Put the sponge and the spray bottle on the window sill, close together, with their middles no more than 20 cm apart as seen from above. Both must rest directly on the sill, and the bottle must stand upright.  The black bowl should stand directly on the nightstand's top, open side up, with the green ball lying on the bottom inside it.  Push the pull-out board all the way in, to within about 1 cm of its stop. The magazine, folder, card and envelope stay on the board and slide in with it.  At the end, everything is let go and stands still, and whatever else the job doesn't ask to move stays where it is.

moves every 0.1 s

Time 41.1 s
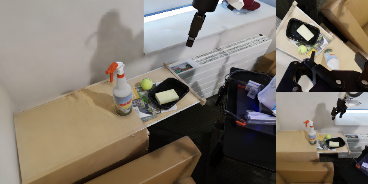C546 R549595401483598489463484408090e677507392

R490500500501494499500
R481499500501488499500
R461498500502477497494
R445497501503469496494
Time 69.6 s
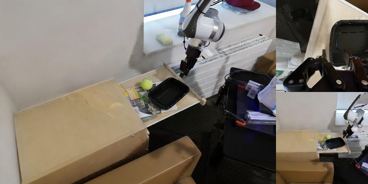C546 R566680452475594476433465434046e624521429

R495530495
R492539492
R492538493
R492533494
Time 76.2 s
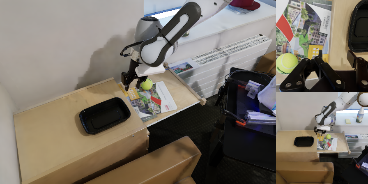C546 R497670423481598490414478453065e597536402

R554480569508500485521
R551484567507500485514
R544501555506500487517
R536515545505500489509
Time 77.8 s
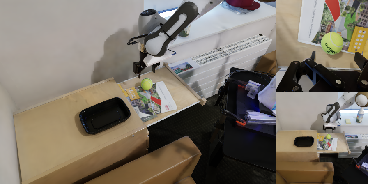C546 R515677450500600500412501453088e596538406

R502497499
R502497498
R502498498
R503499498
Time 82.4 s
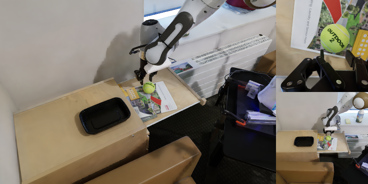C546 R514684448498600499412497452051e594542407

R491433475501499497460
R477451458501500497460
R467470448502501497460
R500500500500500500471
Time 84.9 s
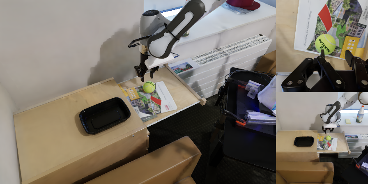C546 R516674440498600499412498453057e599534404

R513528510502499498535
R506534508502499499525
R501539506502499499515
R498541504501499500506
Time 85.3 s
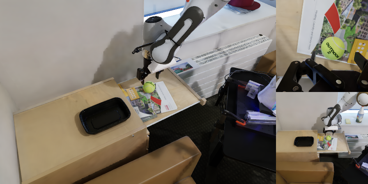C546 R520682442500600500412500452088e597537405

R495541503
R493536503
R490531504
R489522504
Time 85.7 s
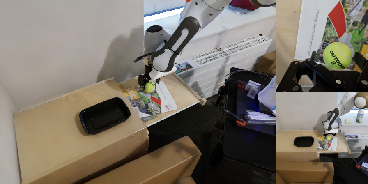C546 R521691442500600501413501452088e594542406

R488514504
R489509504
R489506503
R490506503
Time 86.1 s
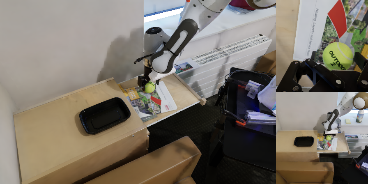C546 R520692442500600501413500452088e593543406

R491506502
R493506502
R495505502
R498503501
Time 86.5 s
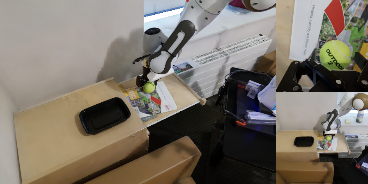C546 R518694443499600501412499452088e592545407

hold
hold
R502498500
R502498500
R503498500
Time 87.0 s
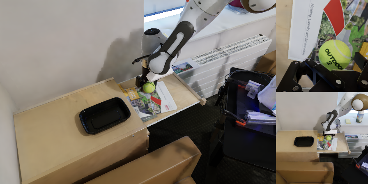C546 R518694443499600500412499452088e591546407

R503498500
R502498500
R501498500
R501498499
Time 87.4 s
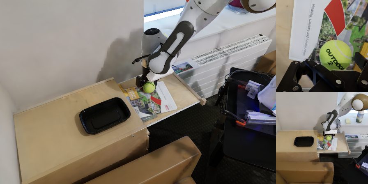C546 R518694443500600500412500452088e591546407

R501498499
R501498499500500500460
R501498499500500500460
R501498499500500500460
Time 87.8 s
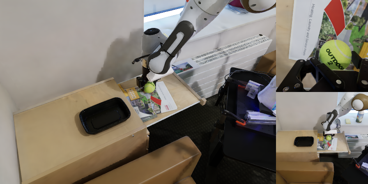C546 R518694443499600500412500452070e591546407

R501499499500500500460
R501499499500500500460
R501500499500500500460
R506487498500500500460
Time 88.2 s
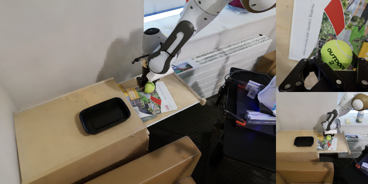C546 R518694443499600500412500452065e592545407

R510474497
R508452495
R505435492
R490432478
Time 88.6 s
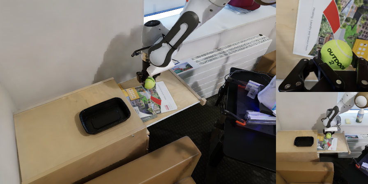C546 R517682442499600499413499452065e596539405

R477436465
R461458451
R448479443503501498490
R438496441503502498490
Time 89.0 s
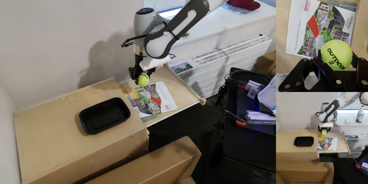C546 R507666426499600497413497451065e600533399

R431507443504502498490
R426513445504502499490
R423515446504502499490
R421516447504502499490
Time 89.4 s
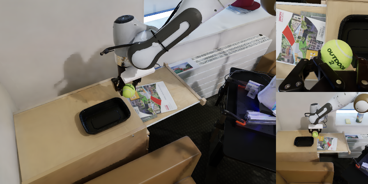C546 R489665406500600496413498451065e593543392

R420516446504502500490
R430530456505502500490
R440544466505502500490
R458556483504502500490
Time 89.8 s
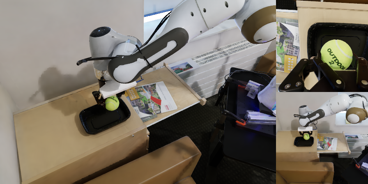C546 R472669390501600497413499450065e585560388

R470561495504502501490
R480554503503502501490
R486544505503502501490
R488528505502503502490
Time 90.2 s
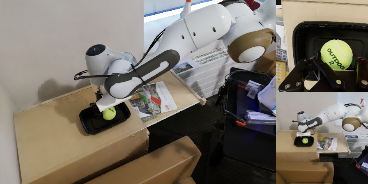C546 R469682389501600499414501450065e581575388

R490516503502503502490
R491510502501503502490
R492507502501502501490
R493508502501502501490
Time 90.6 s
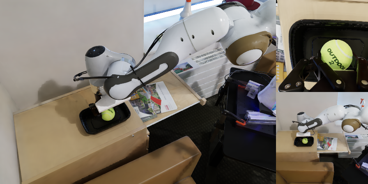C546 R467683389500600499413500450065e581578389

R495510503502502501490
R497511503
R498508502
R497504500
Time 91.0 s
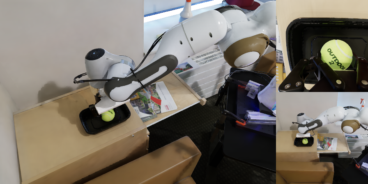C546 R467686390500600500413501451065e580580390

R497500500
hold
hold
hold
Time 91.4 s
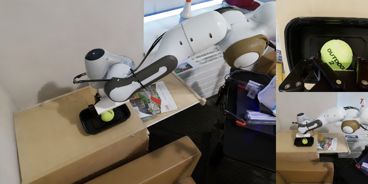C546 R466686390500600501412500452065e580581390

R500500500500500500519
R500500500500500500519
R500500500500500500519
R500500500500500500513
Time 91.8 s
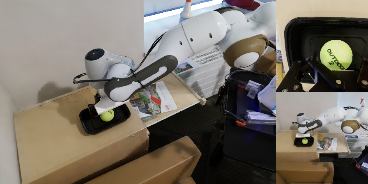C546 R466686390500600501413500452082e580581390

R502488500
R505476500
R514459506
R525445513499500501500
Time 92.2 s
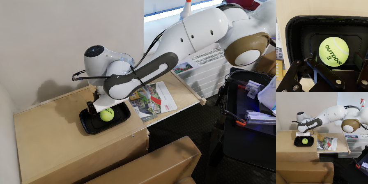C546 R465681391498600501412499452084e581577390

R549456527498500501488
R552470524498499500488
R574487533498499499490
R589501540497499499492
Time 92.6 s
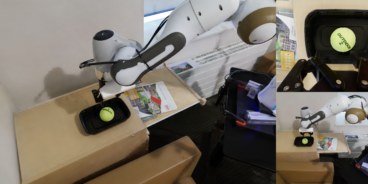C546 R473672399495600501412496453072e585558391

R599504547497499501493
R605501551495499501484
R610498550495499502492
R609495548494499503485
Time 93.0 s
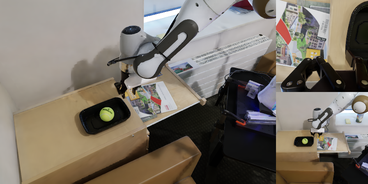C546 R495676416493600499412493452055e593543396

R606493546494500504492
R604493546495500504485
R601493547495500504492
R599493547496500505486
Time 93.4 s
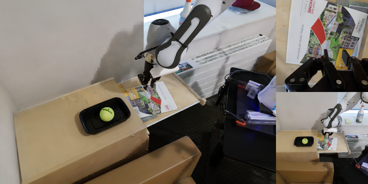C546 R520678431490599495413488453039e602531406

R597493548496500505492
R596493548497499505485
R595494549497499505492
R593494549498500505485
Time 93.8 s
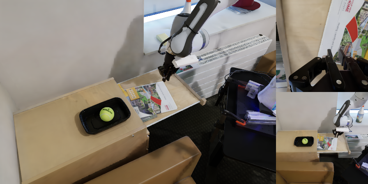C546 R544680447485598491413483453023e612525419

R592495549498500505492
R591496548499500505485
R590498548499500505492
R583508543500500504488
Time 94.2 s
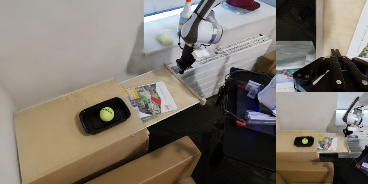C546 R567682463480597488414477454006e623523431

R576519538500500504495
R557535525500500502494
R541551514
R517554501
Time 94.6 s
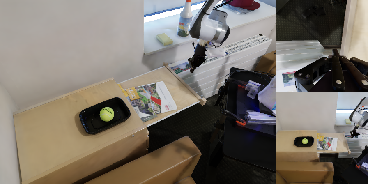C546 R583690472477596487415473454000e629527443

R498552494
R486537490
R481523489
R482511489
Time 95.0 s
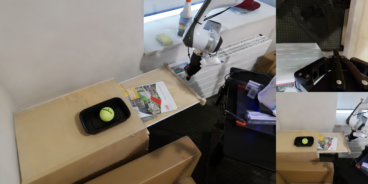C546 R577701468476596486416472453000e625537452

R483504490
R483502488502502498500
R482501486502502498500
R472502481502502498500
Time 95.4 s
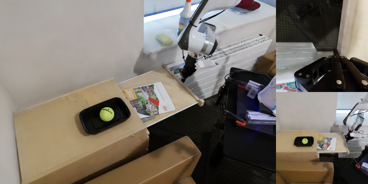C546 R569701464476596486417472452000e620539450

R464503476502503498500
R457503473502503498500
R455504471502503498500
R455504472502502497500
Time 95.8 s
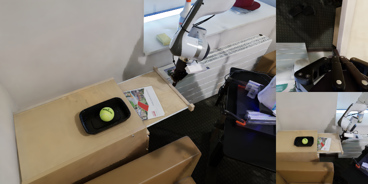C546 R554701455475596486417472452000e612541444

R456505474502502497500
R457506475501502497500
R456506475
R456506475
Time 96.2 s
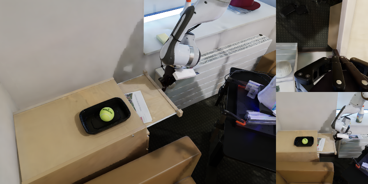C546 R538701445476596488416473453000e601543432

R455506477
R455506477
R454506477
R453506476
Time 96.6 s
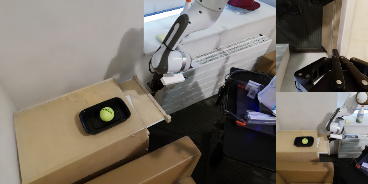C546 R522702436476596487416473453000e594547421

R452506476
R455506478
R457506481
R463506486
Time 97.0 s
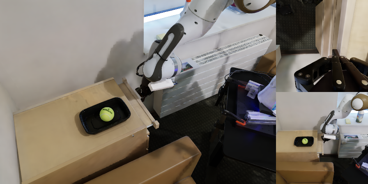C546 R507702427476596487416473453000e589552412

R469506490
R477505494
R483505498
R487504500
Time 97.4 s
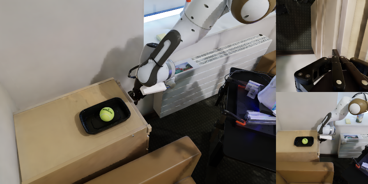C546 R499703423476596487416473453000e586556407

R490503501
R494502503
R494501502
R495500502
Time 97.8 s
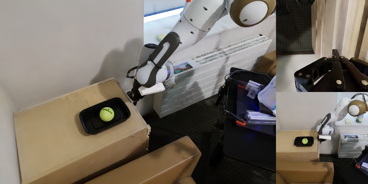C546 R498704423477597487416474453000e585558406

R495499501
R495499501
R495499501
R495499501
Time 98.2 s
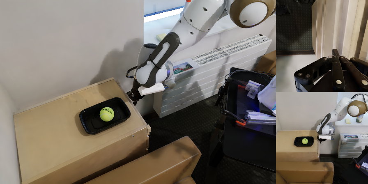C546 R498704423478597487415475453000e585558406

R495499500
R495499500
R495498500
R495498500
R495498500
R495498500
R503495504
R511491509
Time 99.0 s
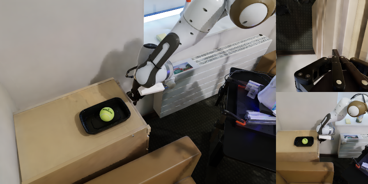C546 R498704423478597488415475453000e585558405

R525481517500500501514
R540471524500500501509
R551454528500500501540
R558439527500500500536
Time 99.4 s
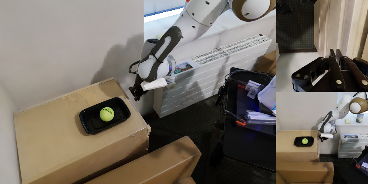C546 R502699430477597488415474454016e588552408

R557433520500500500540
R556433514500499500540
R551446507499499499540
R548459504499499498540
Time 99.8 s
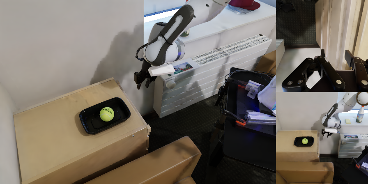C546 R510682435475596489415473455057e597538409

R540475502499498498538
R534486501499498498528
R529493501499498498518
R526496501499498498508
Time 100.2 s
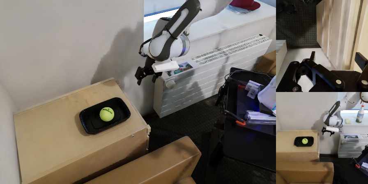C546 R513679435476596489415473455090e600534409

R524496502
R523495502
R520495502
R516496500
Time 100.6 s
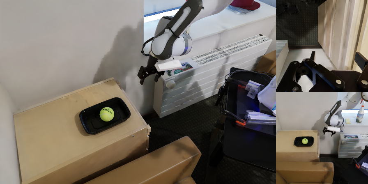C546 R517678436477597488415474454090e602532409

R510497499
R505500498
R500501498
R498502499
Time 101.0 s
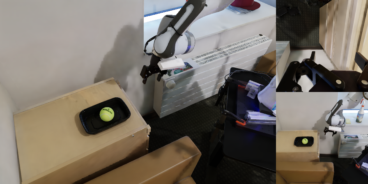C546 R520677436477597488415474453090e604530410

R497502499
R496502499
R496502499
R496502499
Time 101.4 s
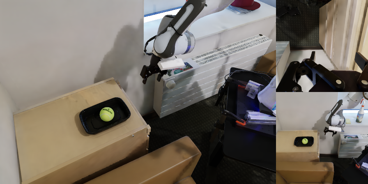C546 R520677435477597487415474454090e604530409

R496502500
R497502500
R497502501
R497502501
R497502502
R497502502
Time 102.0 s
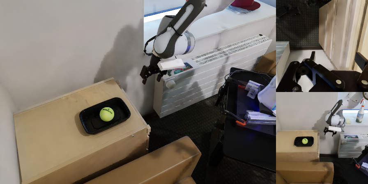C546 R519677435477597487415474454090e603530409

R498502501
R499502501
hold
hold
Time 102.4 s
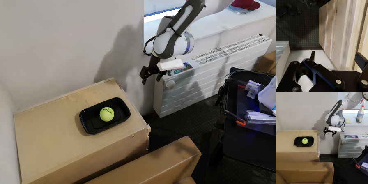C546 R519678435477597487415474454090e603531409

hold
hold
hold
hold
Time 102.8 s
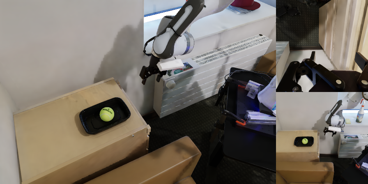C546 R519678435477597487415474454090e603531409

hold
hold
hold
hold
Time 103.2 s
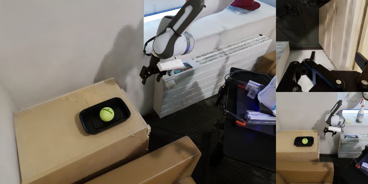C546 R519678435477597487415474454090e603531409

done
